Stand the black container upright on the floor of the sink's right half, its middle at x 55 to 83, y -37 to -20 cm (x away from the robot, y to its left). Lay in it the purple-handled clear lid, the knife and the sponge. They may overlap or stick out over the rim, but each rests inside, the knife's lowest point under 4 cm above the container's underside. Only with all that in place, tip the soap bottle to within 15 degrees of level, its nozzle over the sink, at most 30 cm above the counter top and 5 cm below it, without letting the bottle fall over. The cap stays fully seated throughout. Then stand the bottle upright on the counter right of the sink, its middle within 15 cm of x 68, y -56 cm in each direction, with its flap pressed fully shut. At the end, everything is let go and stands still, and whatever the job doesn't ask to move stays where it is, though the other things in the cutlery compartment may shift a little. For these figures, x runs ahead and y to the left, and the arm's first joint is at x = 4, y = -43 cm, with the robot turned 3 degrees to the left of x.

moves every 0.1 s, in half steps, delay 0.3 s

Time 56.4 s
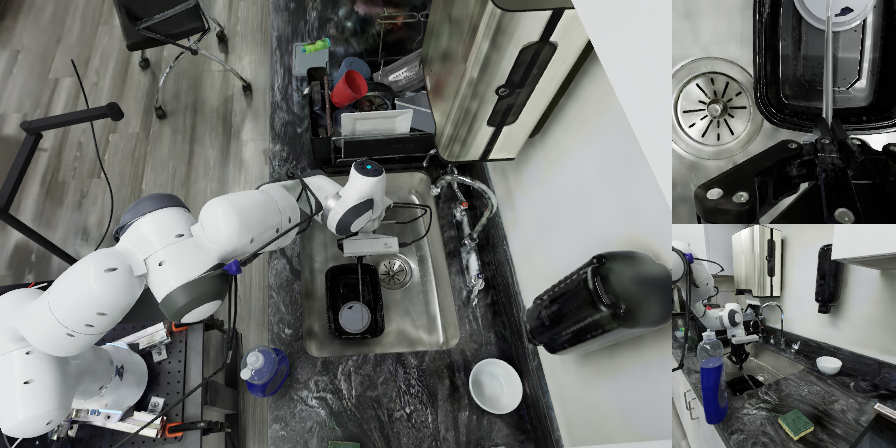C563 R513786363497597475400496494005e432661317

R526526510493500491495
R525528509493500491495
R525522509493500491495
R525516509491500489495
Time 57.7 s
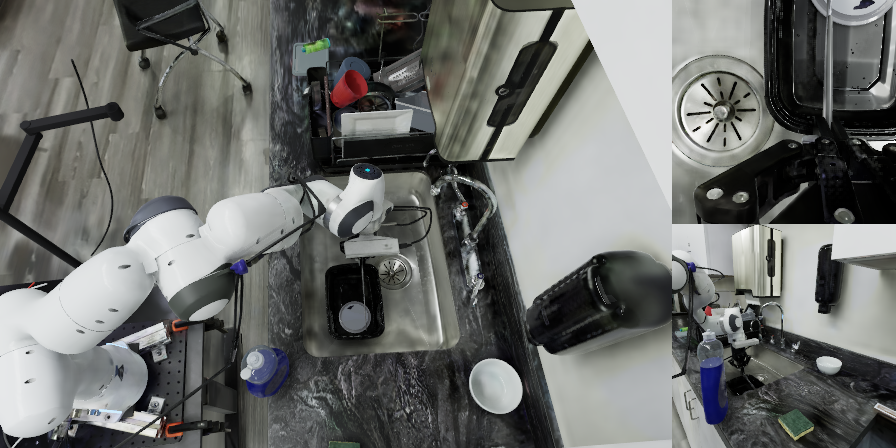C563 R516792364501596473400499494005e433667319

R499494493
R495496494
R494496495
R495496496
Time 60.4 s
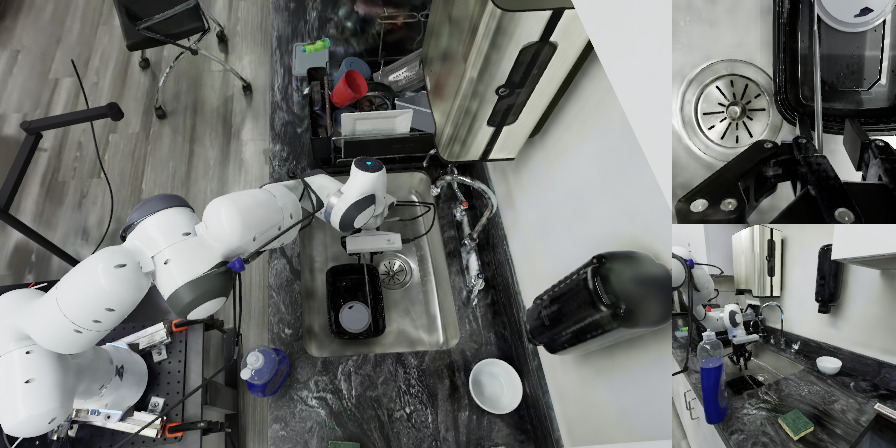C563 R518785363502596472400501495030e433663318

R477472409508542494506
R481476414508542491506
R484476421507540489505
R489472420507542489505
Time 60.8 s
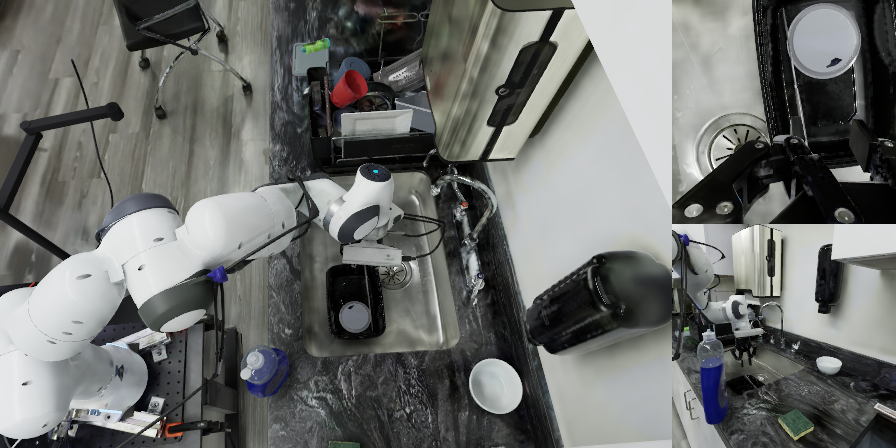C563 R516774350497596474401501512040e430651311

R489468420507542489505
R491470423509540488500
R491468421509542488506
R493468419509542488506
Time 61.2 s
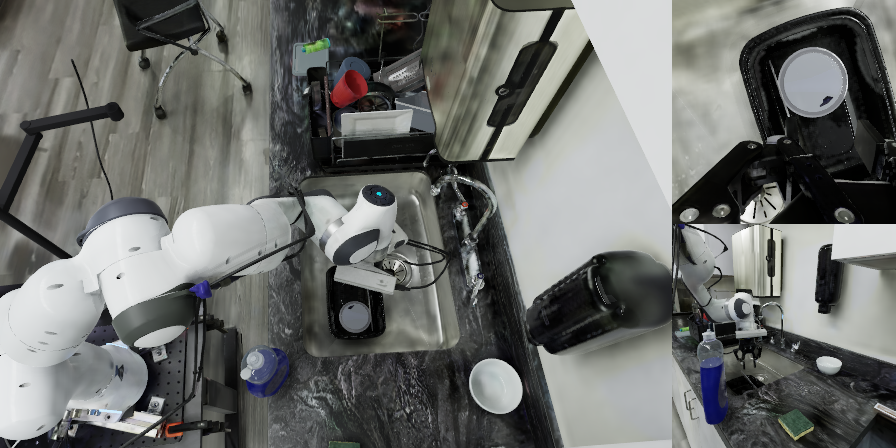C563 R514771336494597476405502530049e427644304

R494468424507542489505
R495468422509542488506
R495468422507542487506
R498470426507540487500
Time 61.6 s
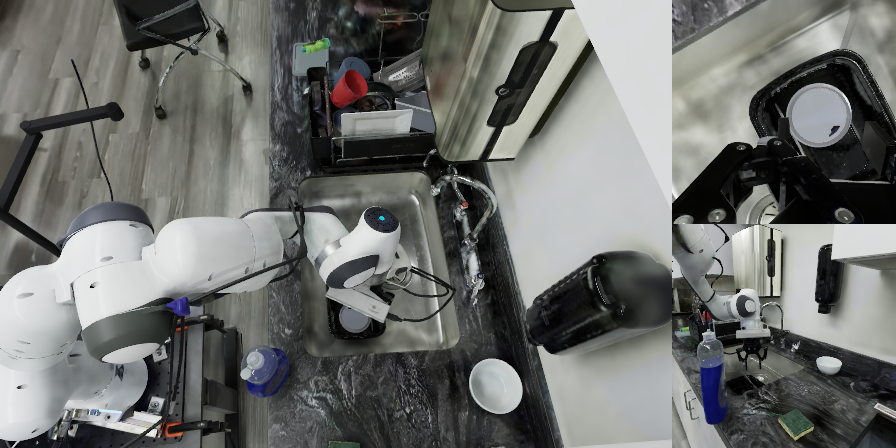C563 R512767323493598480412503548057e424637298

R497468424506542488505
R498466423507542487505
R501466426507540487500
R501466423507542487506
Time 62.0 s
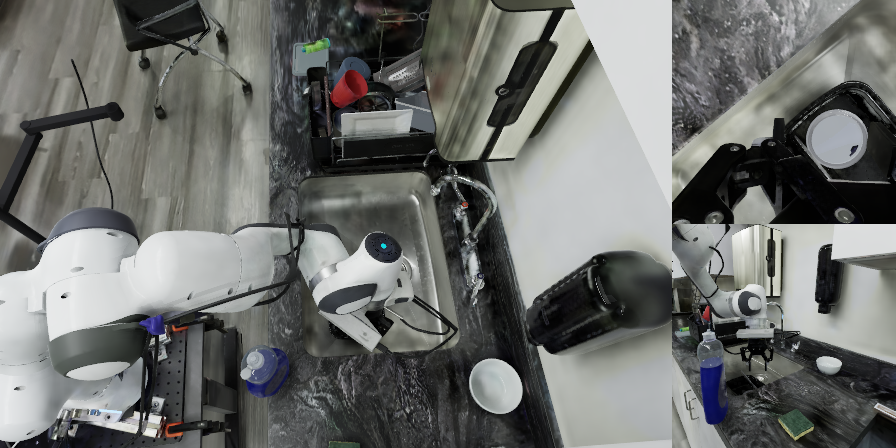C563 R511763310492598483423504563063e420632293

R501466420506542488506
R502468425506540488505
R504468424506542488506
R504466424507542487506
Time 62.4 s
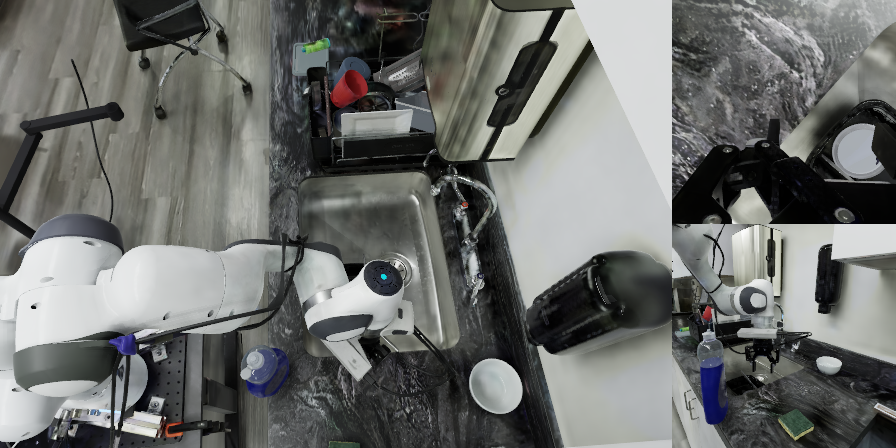C563 R510758297492599487436505577072e416628289

R505468425506542488500
R504468421506540488500
R503470419506540488500
R503472416506540488500
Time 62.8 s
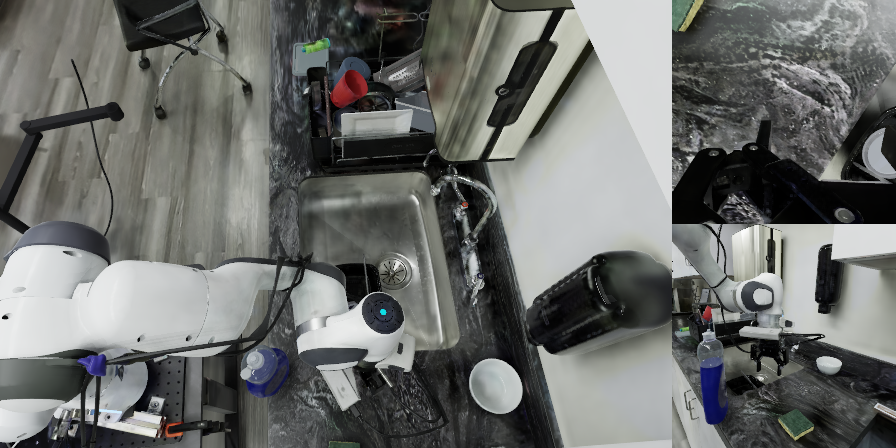C563 R508754284492599491452504587080e412625284

R501478413505540486507
R500484412505538486507
R497488411503538488505
R500492434503530490500
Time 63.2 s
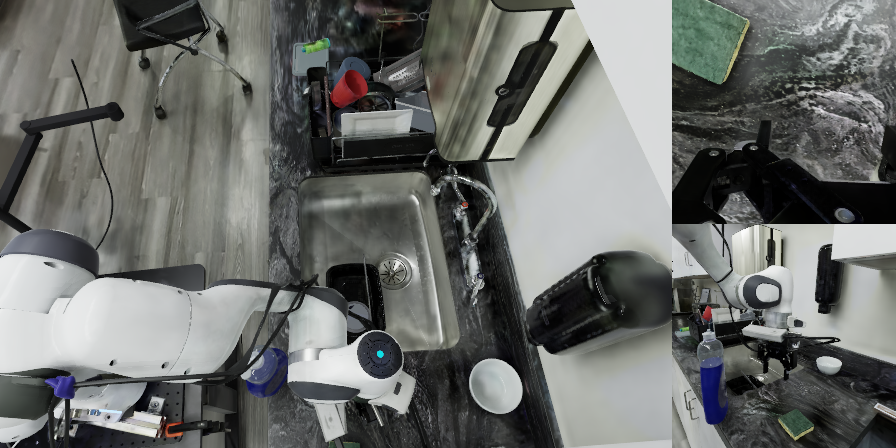C563 R506750271493600495468503595081e409623281

R500496434503528490500
R501500436501526489500
R500502432501526489500
R500502434501524489500
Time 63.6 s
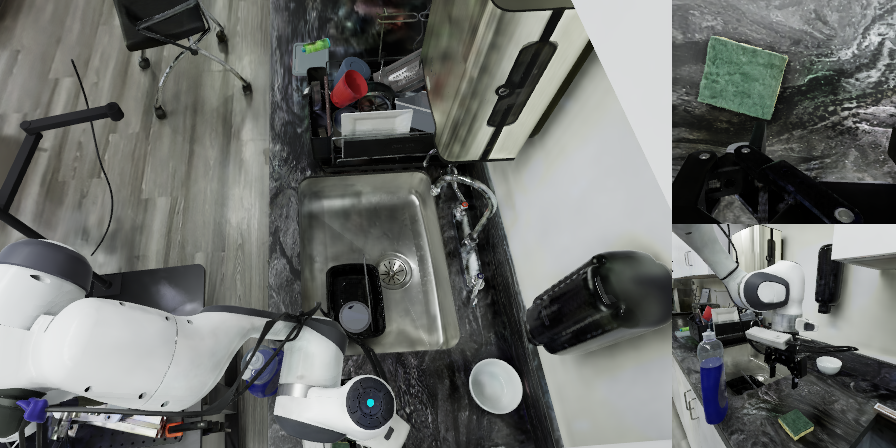C563 R504749259494600497482502598087e407621277

R506498455501518492500
R507496464501514492500
R511496471501512492500
R512496470500512490500
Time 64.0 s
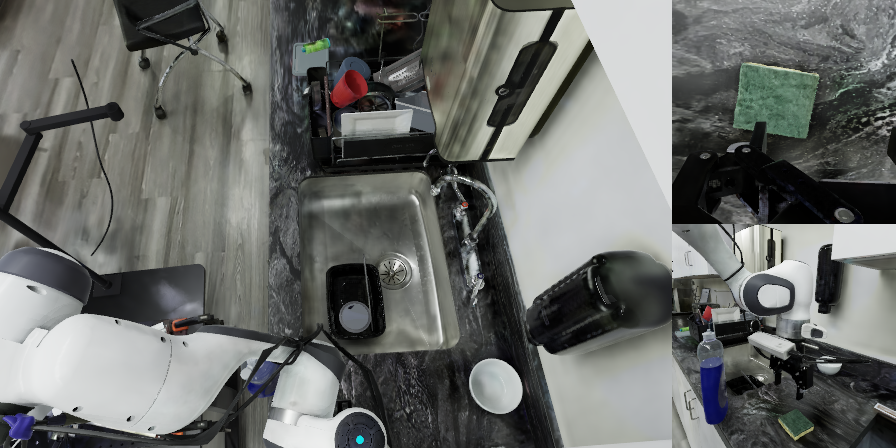C563 R501751248495600499494501600087e406621275

R512496470498512491500
R512496470498510491500
R513496475498510491500
R514496476499510493500
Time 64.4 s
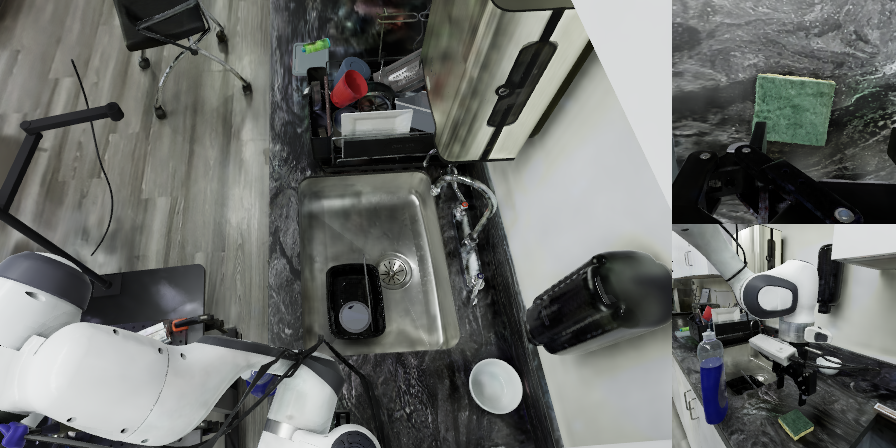C563 R499751244496600500499500600087e406621273

R514496476499508493500
R514496479499508493500
R518496484499506493500
R519496488499504493500
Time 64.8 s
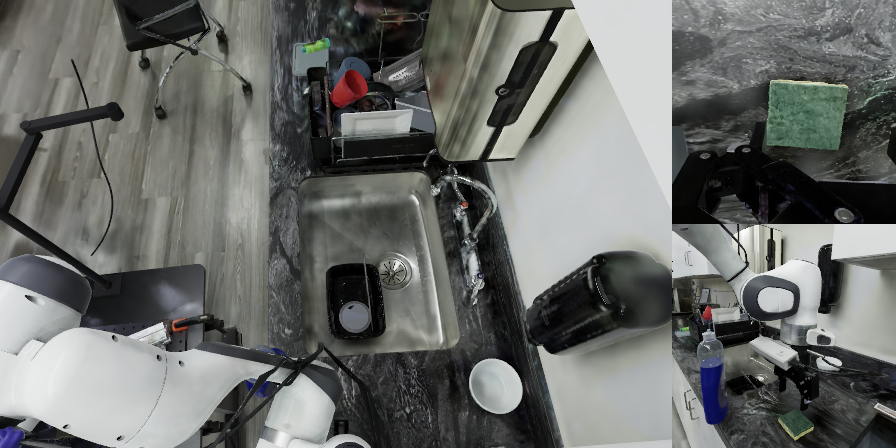C563 R498752241496600500502500600087e406621273

R519496492498504491500
R519496492498504491500
R519496492498504491500
R515496493498502494500
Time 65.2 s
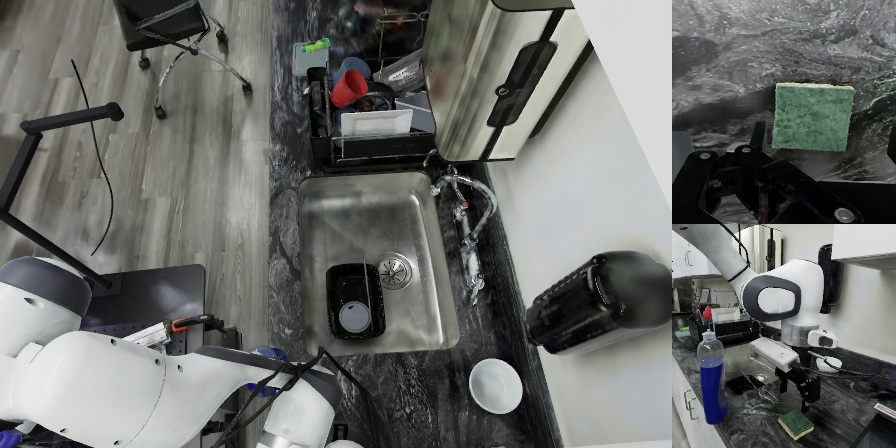C563 R498752240496600501503499600087e406621272

R509496495
R506498498
R504500502
R502500503
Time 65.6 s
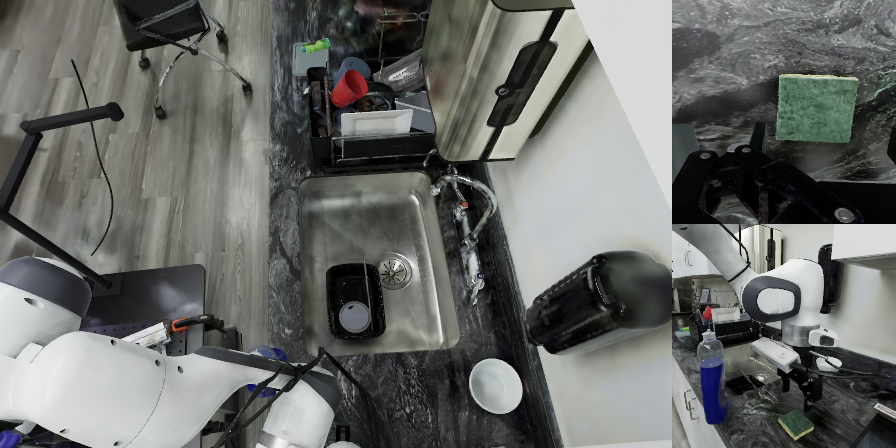C563 R500751239500600500504500600087e405621272

hold
hold
hold
hold
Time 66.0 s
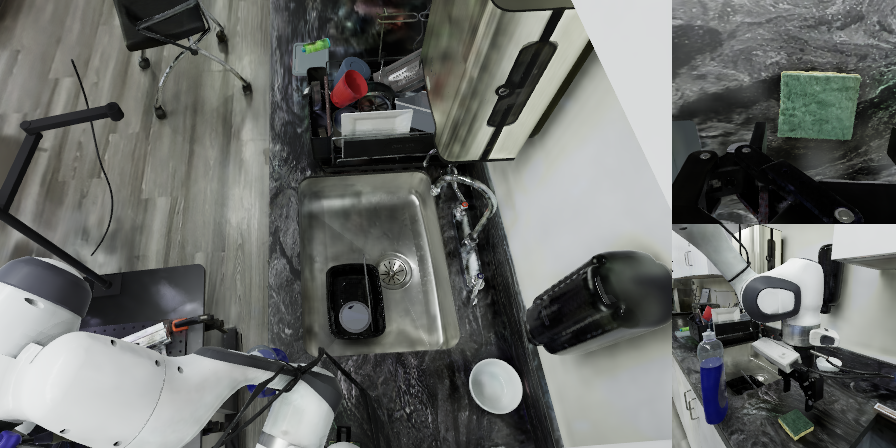C563 R500751238500600500504500600087e405621272

hold
hold
R502526499
R503550500
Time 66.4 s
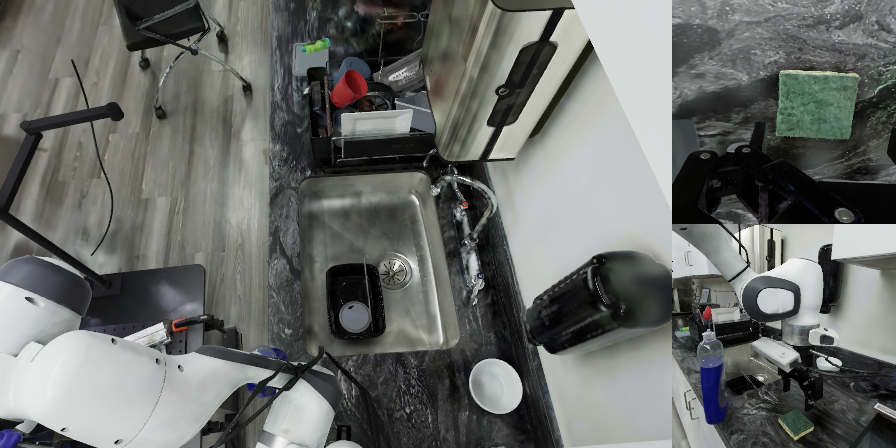C563 R500751239500600500504500600087e406621272

R503578500
R506602501501502502500
R506584501
R508574501
R511560501
R514552502
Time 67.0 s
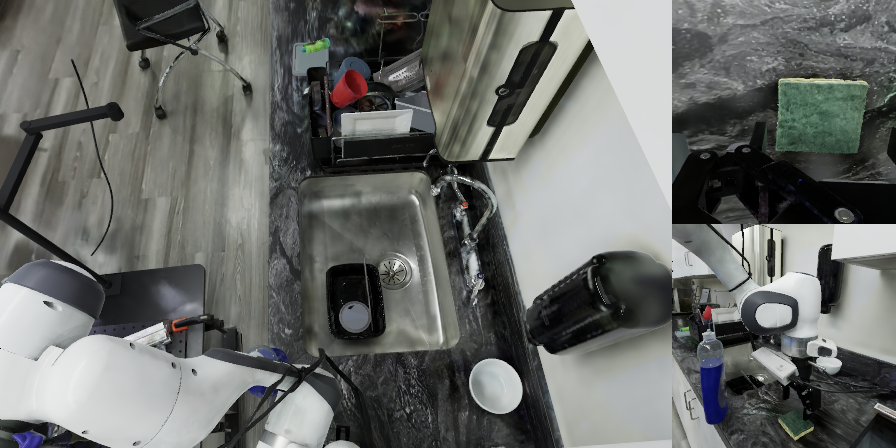C563 R500758239500600500506500600087e409623272

R514550502
R513538500
R514526499
R514516499502496499460
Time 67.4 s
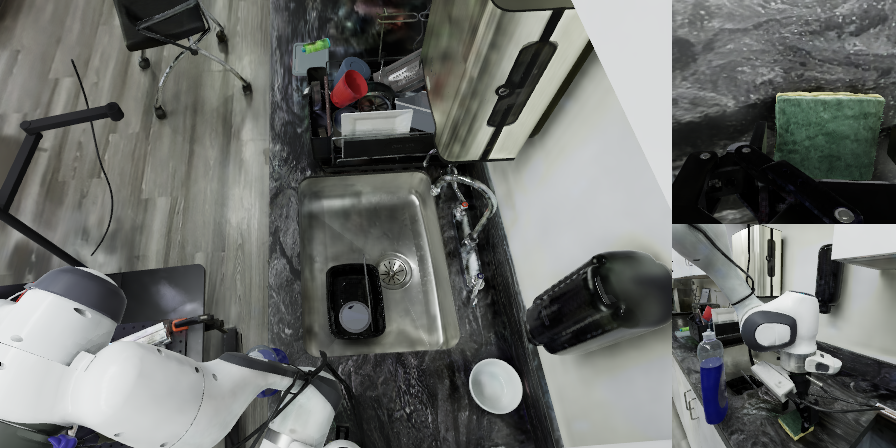C563 R499768239500600500507500600087e414627271

R514510499502496499460
R514508499502496499460
R513508500502496499460
R512510499503496500460
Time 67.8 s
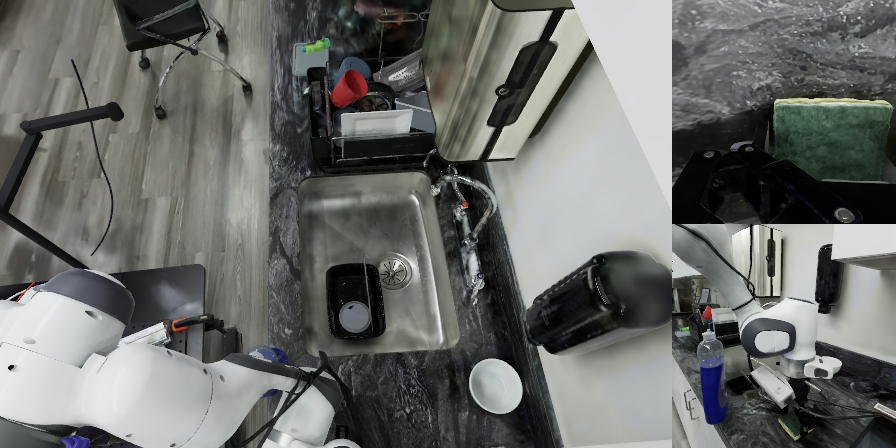C563 R499771239499600499507501600084e416628271

R509510498501498502460
R505508496501498502460
R502506496
hold
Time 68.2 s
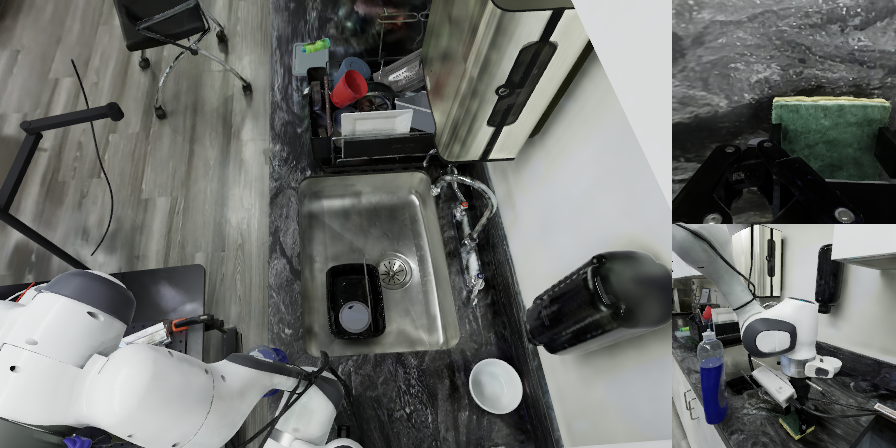C563 R500771239500600500506500600067e416629271

hold
R497504500
R497484502
R496468505
